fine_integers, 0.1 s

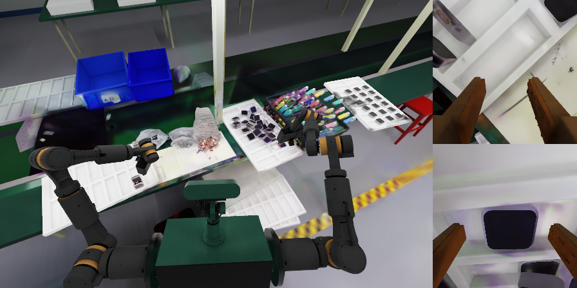R 638 -460 46, 10 3 -99, -30 95 0, 59. L 468 347 105, 18 26 -95, 95 -28 11, 29. Camera -97 -4 1001, 62 -2 -79, -4 -100 0
63755,-46035,4584,-4567,30034,263,5925,46768,34663,10517,-23953,-18186,-4681,2936

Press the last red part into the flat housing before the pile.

63750,-46035,4571,-4562,30037,264,5803,47552,29770,10263,-25960,-14366,-5989,2927
